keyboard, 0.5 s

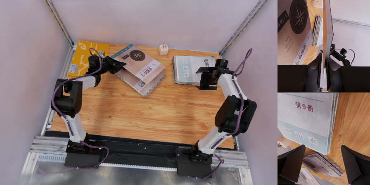R 397 824 467, 3 90 43, 0 43 -90, 82. L -79 772 537, 75 25 62, 15 -97 20, 5. Camera 921, 2 91 41, 100 -2 0

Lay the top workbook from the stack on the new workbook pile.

R> d8 f3 w12 k2 L> r1 x5
